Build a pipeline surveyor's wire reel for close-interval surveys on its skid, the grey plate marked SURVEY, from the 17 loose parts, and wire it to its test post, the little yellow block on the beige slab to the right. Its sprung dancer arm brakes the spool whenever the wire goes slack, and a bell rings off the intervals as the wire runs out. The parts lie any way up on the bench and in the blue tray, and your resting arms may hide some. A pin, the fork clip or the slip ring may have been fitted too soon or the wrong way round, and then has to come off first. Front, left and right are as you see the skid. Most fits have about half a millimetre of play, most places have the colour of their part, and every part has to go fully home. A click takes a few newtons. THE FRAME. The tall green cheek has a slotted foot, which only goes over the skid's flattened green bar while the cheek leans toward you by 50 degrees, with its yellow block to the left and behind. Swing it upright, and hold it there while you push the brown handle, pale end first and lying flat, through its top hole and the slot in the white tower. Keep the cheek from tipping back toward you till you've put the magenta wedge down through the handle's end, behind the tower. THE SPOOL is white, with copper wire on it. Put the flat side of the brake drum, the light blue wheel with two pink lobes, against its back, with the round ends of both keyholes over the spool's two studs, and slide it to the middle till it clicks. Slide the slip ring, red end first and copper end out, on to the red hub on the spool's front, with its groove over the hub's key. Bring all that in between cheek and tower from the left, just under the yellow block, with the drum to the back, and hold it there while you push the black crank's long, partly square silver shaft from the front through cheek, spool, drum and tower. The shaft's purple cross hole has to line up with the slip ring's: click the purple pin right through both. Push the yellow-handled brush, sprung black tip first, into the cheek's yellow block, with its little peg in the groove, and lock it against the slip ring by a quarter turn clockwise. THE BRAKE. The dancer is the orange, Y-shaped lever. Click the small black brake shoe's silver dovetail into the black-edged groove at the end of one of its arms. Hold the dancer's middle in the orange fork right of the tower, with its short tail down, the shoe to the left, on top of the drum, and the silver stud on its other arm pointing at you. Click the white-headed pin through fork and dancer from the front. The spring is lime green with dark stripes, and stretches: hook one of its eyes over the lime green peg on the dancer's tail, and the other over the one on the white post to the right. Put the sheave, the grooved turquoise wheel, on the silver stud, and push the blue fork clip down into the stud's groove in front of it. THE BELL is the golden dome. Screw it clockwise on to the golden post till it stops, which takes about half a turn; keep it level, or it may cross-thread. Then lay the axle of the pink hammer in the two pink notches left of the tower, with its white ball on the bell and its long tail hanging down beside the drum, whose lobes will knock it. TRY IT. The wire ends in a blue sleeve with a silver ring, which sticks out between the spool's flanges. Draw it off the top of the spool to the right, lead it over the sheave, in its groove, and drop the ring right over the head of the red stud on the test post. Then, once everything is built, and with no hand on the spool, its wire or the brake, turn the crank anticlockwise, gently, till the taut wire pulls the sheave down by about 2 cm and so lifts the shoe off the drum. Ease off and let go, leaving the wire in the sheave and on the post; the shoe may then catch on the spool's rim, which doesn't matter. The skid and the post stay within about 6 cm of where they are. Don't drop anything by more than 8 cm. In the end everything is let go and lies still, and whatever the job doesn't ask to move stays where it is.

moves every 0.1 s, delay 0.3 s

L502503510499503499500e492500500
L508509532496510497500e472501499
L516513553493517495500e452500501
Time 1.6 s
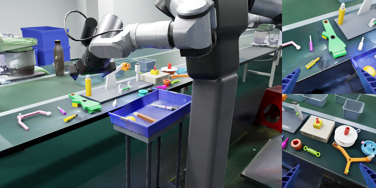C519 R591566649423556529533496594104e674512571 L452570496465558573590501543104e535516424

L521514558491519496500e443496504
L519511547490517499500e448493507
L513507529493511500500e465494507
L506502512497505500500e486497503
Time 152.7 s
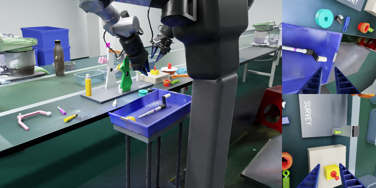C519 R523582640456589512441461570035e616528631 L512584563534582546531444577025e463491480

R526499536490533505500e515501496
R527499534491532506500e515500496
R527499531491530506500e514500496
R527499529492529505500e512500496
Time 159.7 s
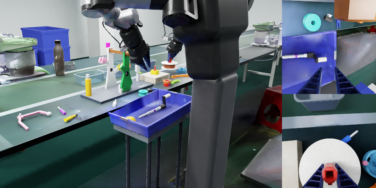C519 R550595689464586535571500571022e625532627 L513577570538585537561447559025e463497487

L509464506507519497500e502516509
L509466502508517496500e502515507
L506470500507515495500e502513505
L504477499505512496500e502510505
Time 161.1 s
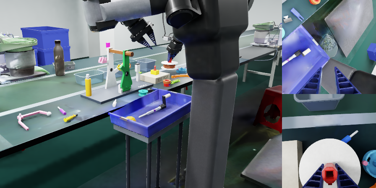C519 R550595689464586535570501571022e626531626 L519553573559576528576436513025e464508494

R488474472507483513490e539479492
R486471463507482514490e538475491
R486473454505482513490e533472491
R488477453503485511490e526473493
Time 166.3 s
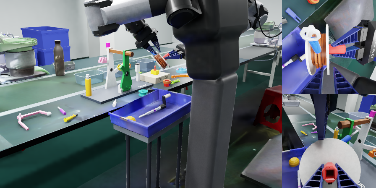C519 R532566582405517475473487595022e653516618 L525561576559576528576436513020e465513497

L502503501
L502503501
L501503501
L501502500500500500480
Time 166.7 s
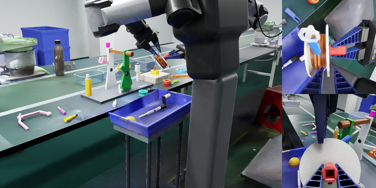C519 R532566582405517475473488595022e653516618 L526562576559576528576436513020e465514498

L500501500500500500480
L500501500500500500493
hold
hold
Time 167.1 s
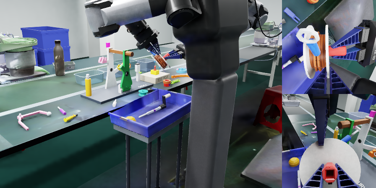C519 R532566582405517475473487595022e653516618 L526562576559576528576436513004e465514498

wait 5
R500500500500500500517
R500500500500500500517
R500500500500500500514
hold
hold
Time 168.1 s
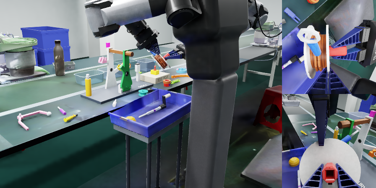C519 R532566582405517475473488595036e653516618 L527563576559576527576436513004e465514498

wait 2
R505499501
R509499502
R511500502
R509499502
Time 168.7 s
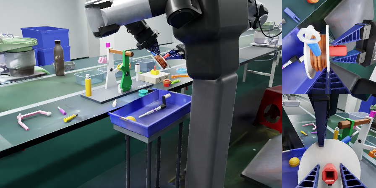C519 R532566582405516475473487595037e653514618 L527563576559576527576436513004e465514498

R508499502
R508499501
R506499501
R505500501
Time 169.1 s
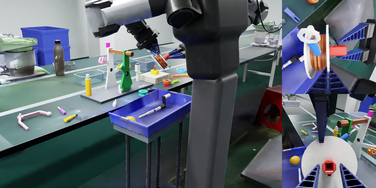C519 R536566583405517475473488595037e653510620 L527563576559576528576436513004e465514498

R506500501
R506500501
R506501501
R505501501
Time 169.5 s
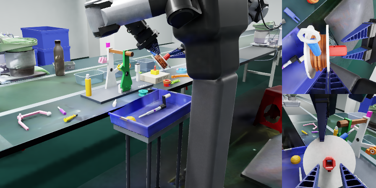C519 R538565584405516475473487595037e653507620 L527563576559576528576436513004e465514498

R505501501
R504501501
R504501501
R505501501
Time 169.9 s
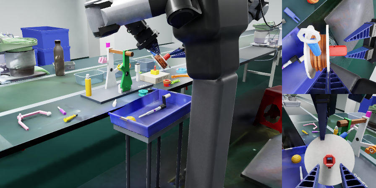C519 R540565584405516475473487595037e653505621 L527563576559576528576436513004e465514498

R505501501
R504501501
R504501501
R504501501
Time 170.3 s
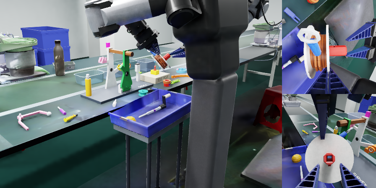C519 R541564584405516475473487595037e654503621 L527563576559576528576436513004e465514498

R505501501
R505501501
R504501501
R502501501
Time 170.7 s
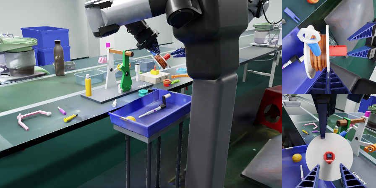C519 R543564585405516475473487595037e654502621 L527563576559576528576436513004e465514498

hold
hold
hold
R500503501e500501500
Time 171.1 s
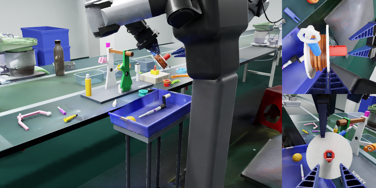C519 R543564585405516475473487595037e654501621 L527563576559576528576436513004e465514498

R498509503501499498500e500504500
R494516508501499496500e499509500
R490521516502499495500e499513499
R487527525503501493500e498517499
R484533537504504491500e497520499
R482535549504507489500e495523498
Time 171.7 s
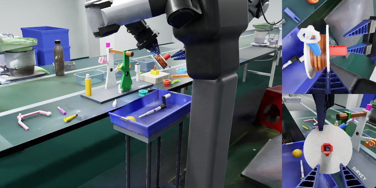C519 R542571588406522473470489595037e653505621 L527563576559576528576436513004e465514498

R482535564505511488500e494525498
R483532579504517488500e493526497
R488528592503523488500e491527496
R496522602502528488500e490526496
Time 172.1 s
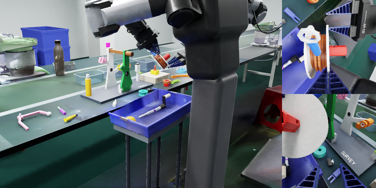C519 R537584603409537482476489596037e652512620 L527563576559576528576436513004e465514498

R506516608500532490500e488525496
R517511609498536492500e487525495
R531508603497539494500e487524495
R542506593495541496500e487522494
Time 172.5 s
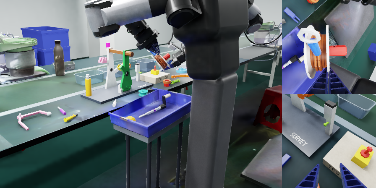C519 R535597648419555519515489598037e648524618 L527563576559576528576436513004e465514498

R550506579494540498500e487521494
R554506565494538500500e487519494
R555508549493536501500e488516494
R552509535493532501500e489513495
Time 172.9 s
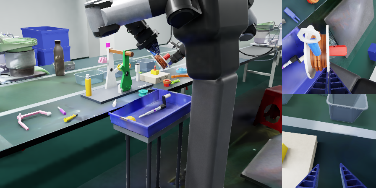C519 R549601682442563552561492579037e643532616 L527563576559576528576436513004e465514498

R543508523494525501500e491510496
R531507513496518501500e493508497
R518504507498511501500e496505498
R506501502499504501500e498502500
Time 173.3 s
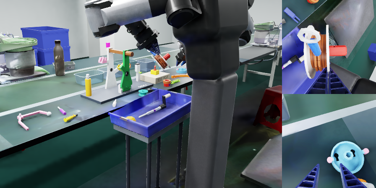C519 R574605702475570567593499537037e639539614 L527563576559576528576436513004e465514498

hold
hold
hold
hold
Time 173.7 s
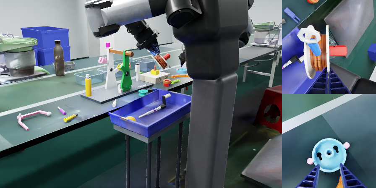C519 R578606704480571568596500528037e637540613 L527563576559576528576436513004e465514498

R498504503500500500494
R497507507500500500494
R497509508500500500494
R497509508e488508500
R497509508e487508500
R497507509
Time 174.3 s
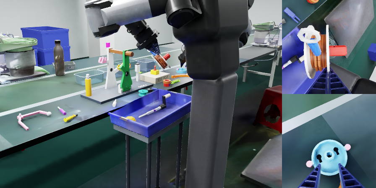C519 R578609706480571568596500527031e635541614 L527563576559576528576436513004e465514498

R498507509
R497509508
R497509508
R497509508
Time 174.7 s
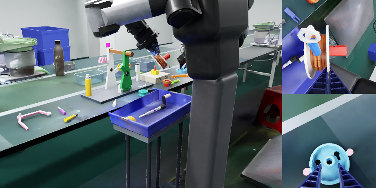C519 R577612709480571568596500527030e630543615 L527563576559576528576436513004e465514498

R498505504500500500470
R499502501500500500470
R499501500500500500480
R499501500500500500480
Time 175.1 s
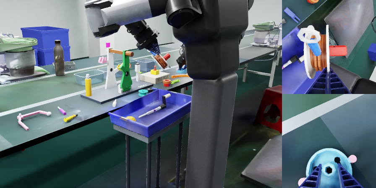C519 R576615712480571568596500527026e627543616 L527563576559576528576436513004e465514498

R499501499500500500480
R499495499
R499489499
R500484501
R501484502
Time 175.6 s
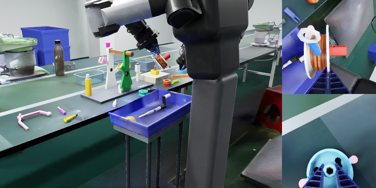C519 R576615712480571568596500527021e627543616 L527563576559576528576436513004e465514498

R501485502
R501485502
R501484502
R501485501
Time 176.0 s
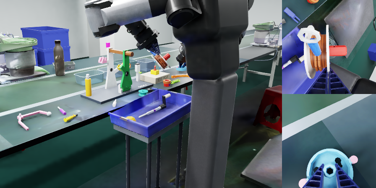C519 R575609712480571568596500527021e629542617 L527563576559576528576436513004e465514498

R501490501
R501496501
R501499501
R501499501
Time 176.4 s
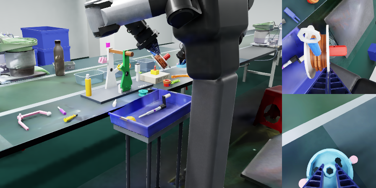C519 R575604712480571568596500528021e631540617 L527563576559576528576436513004e465514498

R501499501
R501499501
R501499501
R501499501
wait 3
L499502500500500501496e500500500
L498508500502503504496e500501501
L497516500505507508496e501503502
L497522500507510512496e502504503
L497525501509513515496e502505504
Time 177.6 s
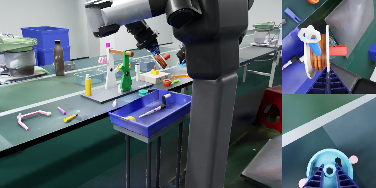C519 R576604712480571568596500527021e631540617 L526564577558577528578438511004e465514498

L496527502511516517496e502506504
L496527504513518519496e503506504
L496525505514521520496e503507505
L499521507515523520496e503507505
